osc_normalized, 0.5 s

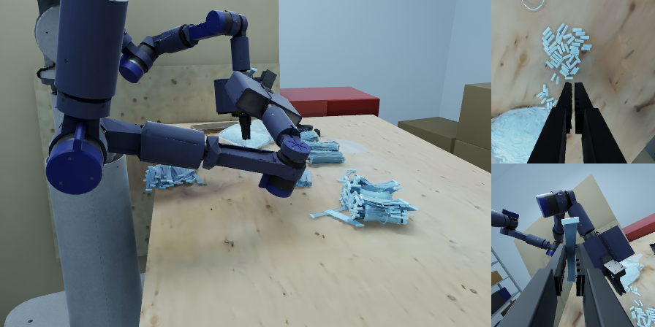R 362 -32 224, 8 96 28, 87 7 -49, 8. L 404 83 65, -1 -20 -98, -98 -18 5, 3. Camera -4 -915 365, 36 87 -33, 93 -38 0

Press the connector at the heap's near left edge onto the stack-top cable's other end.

[0.002, 0.000, 0.000, -0.037, -0.434, -0.133, 0.92, 0.015, 0.034, -0.096, 0.158, -0.008, 0.039, 0.94]
